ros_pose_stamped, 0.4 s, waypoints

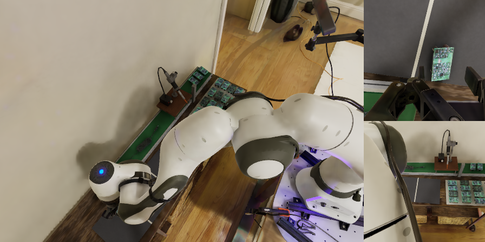R 604 443 72, 2 14 -99, -16 98 13, 59. Camera 311 430 993, 27 -43 -86, -85 -53 0
pose: {position: {x: 0.6035, y: 0.4427, z: 0.0720}, orientation: {x: -0.077, y: 0.994, z: 0.069, w: 0.018}}
gripper: {position: 0.0587}

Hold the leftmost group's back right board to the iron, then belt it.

pose: {position: {x: 0.6061, y: 0.4516, z: 0.0650}, orientation: {x: -0.066, y: 0.995, z: 0.072, w: 0.018}}
